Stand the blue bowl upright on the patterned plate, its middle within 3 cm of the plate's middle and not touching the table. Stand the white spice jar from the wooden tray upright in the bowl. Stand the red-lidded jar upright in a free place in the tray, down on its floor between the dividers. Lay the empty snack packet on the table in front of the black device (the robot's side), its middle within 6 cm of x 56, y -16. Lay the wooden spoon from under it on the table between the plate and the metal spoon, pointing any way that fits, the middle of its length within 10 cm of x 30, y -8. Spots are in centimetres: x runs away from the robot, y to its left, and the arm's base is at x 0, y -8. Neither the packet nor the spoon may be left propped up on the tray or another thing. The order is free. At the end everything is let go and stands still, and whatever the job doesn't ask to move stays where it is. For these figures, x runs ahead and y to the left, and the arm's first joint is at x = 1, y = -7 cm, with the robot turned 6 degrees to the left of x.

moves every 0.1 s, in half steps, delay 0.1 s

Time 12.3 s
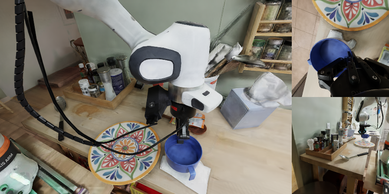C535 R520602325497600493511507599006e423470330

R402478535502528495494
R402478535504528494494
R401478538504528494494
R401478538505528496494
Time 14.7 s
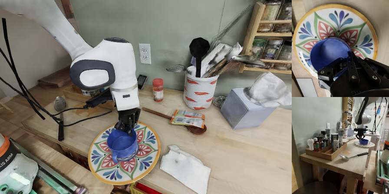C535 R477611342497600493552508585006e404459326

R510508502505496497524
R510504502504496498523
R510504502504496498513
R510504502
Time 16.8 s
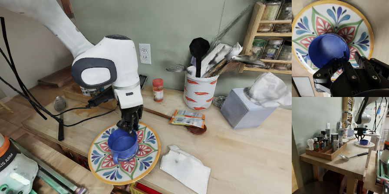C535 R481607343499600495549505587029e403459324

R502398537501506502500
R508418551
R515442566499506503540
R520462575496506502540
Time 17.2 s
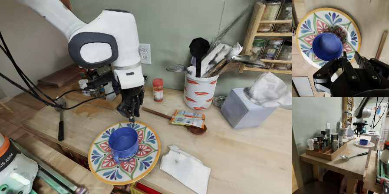C535 R483594348499600497549503587031e397456317

R522476580495506504540
R526484583495508504538
R530490583495510504528
R535492583495510504518
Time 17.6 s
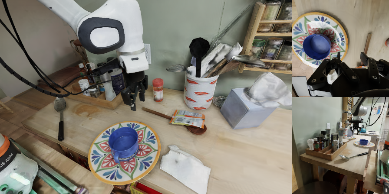C535 R488588362500600499549501587071e399457321

R535492583495510504508
R537490584496510502500
R537488584496512502500
R536488582496512502500
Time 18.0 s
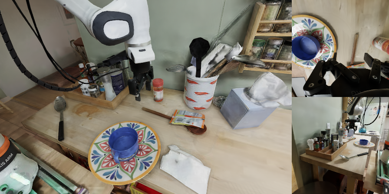C535 R493586373500600499551500586079e402459328

R536486582497512504500
R536484582497512504500
R537484584497512504500
R537482584496512502500
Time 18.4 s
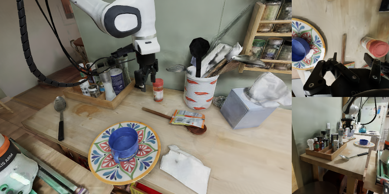C535 R499584385501600501553499585079e405462334

R536484582495510503500
R533486575495510503500
R528490560495510503500
R524496551495510503500
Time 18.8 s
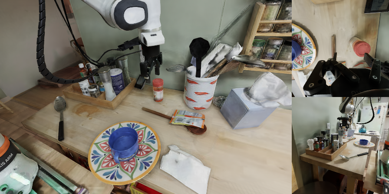C535 R504581396501600501555498584079e409466341

R519500542495508503500
R514500535495508504500
R512500530497508504500
R507500525496508502500
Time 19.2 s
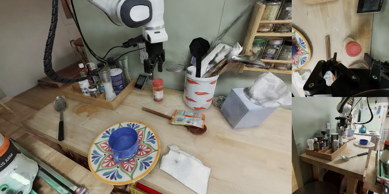C535 R508581403501600502555498583079e412469345

R504498518495508503500
R501502517495508503500
R501504517495508504500
R503508516495506504500
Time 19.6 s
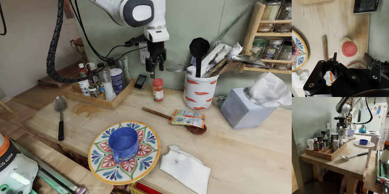C535 R509581405501600501555498583079e413471347

R501508513495506504500
R500504509496506502500
R498502505496506502500
R495498503497506504500
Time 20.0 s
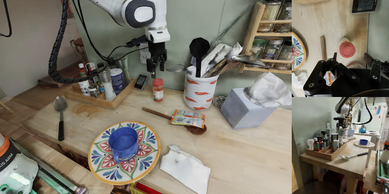C535 R510582407501600501555498583079e414472348

R495498503497508504500
R495498503497508504500
R496498500496506502500
hold
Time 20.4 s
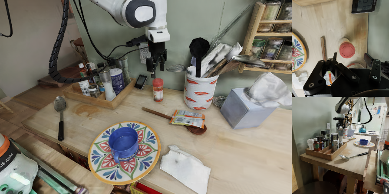C535 R510582407500600501557499582079e414472349

hold
hold
hold
R502512495
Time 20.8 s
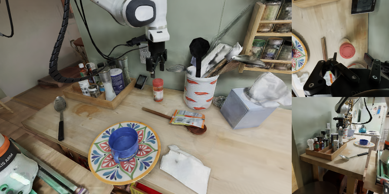C535 R510582407500600500558500581079e414473349

R504526489
R506546489
R506562489
R507566492
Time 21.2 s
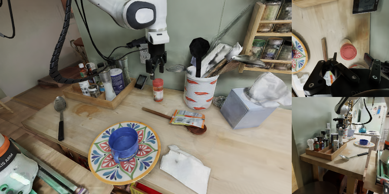C535 R509585407499600499558502581079e415474350

R506566495
R505554497505498497500
R504542500505498497500
R503530501507498497500
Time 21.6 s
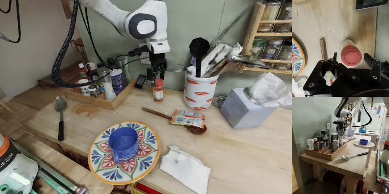C535 R510594406499600497559504581079e417477353

R503522501507498497500
R503516501507498497460
R503512501507496497460
R502508499507496497460
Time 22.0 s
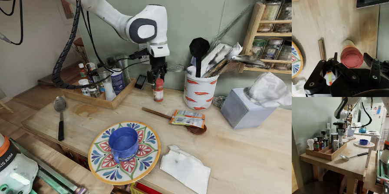C535 R510597406499600496559503581071e418479354

R502506499508496498460
R502504499508496498460
R502504499508496498460
R502492499507496497460
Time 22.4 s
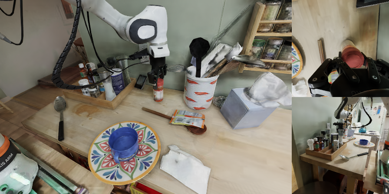C535 R510597406499600497559503580055e418479354

R499482498505496497490
R496462497
R494444496
R494446496
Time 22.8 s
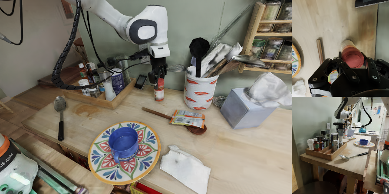C535 R511597407500600498559501581055e418478354

R492454493
R489468490
R487478486
R486484484
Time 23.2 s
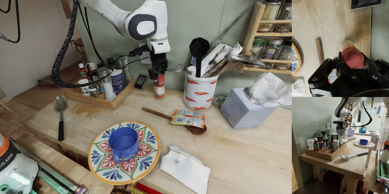C535 R511593408501600501559499581055e417477352

R490484487
R494486487
R498490492
R500496496
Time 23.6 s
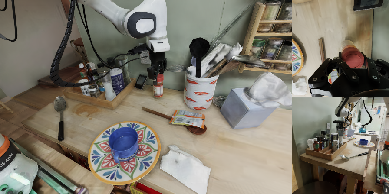C535 R510591406500600500558500581055e416475351

hold
hold
R501504502
R502502504
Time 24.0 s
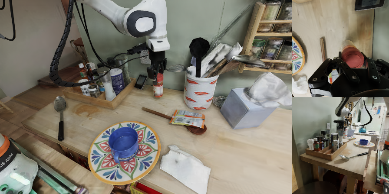C535 R510590406500600500558500582055e415475351

R502502504
R502502504
R504502503
R504502503
R504502503
R504502503
R499486503
R494468505
R477436508
R460406514
R437384516
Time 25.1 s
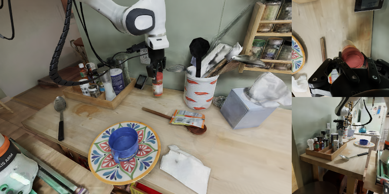C535 R508586407501600499556500583055e413473349

R422374517501506502490
R409378514501508502490
R400386509501508502490
R395398507501506502490
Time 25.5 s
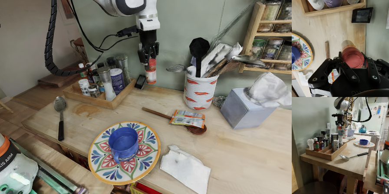C535 R500570411501600499557500582055e407467344

R391404507
R395418507
R400428507
R405440509
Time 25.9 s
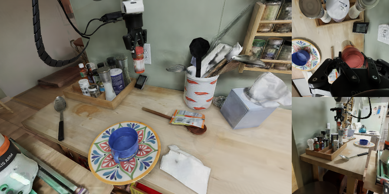C535 R487556414501600499557501582055e399461336

R408446510
R408450512
R409452514501502502490
R407456515
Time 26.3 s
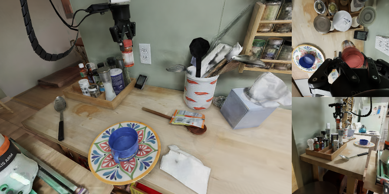C535 R474548416500600499557501582055e394458330

R407458515
R406462515
R406464515502502499490
R404468516
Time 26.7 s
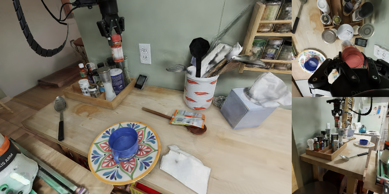C535 R460542420499600499556501583055e390456325

R404472516502502499490
R404478516500502500490
R405482518499500498490
R405486518
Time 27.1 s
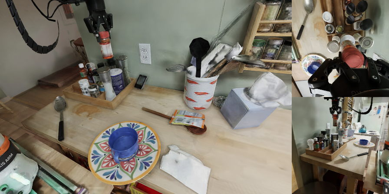C535 R447539424500600500554501584055e387455321

R405490518499500498490
R405496518
R406500517500500500490
R408506516
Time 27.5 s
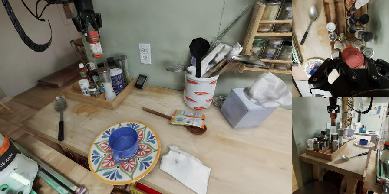C535 R435538428500600499553501585055e385454320

R408510516502500499490
R408516516
R409522518504500500490
R412530519504500500490
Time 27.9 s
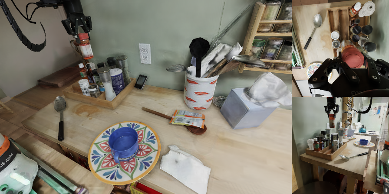C535 R420541431500600497550502586055e383454319

R414536520506500499490
R417542517506500499490
R419548516507500501490
R424554511507500501490
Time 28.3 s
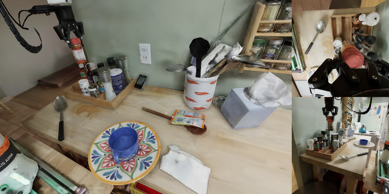C535 R408547433501600497547502588055e382454320

R427560510505500502490
R432568505505500502490
R436572505
R444580502505500502490
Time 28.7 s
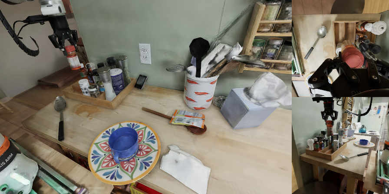C535 R398556432501600497545502589055e381454320

R452584501
R461586496505500502490
R469580495506500504490
R477564498506502504490
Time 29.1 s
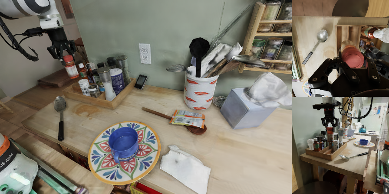C535 R393567431502600498542502591055e380454322

R482552500504502503490
R485542500504502503490
R486536504505502502490
R488532503506502504490
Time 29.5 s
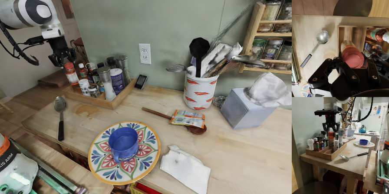C535 R392575429501600497541502591055e380455324

R489526505505502502490
R492518506505502502490
R493516508505502502490
R493518508505502502490
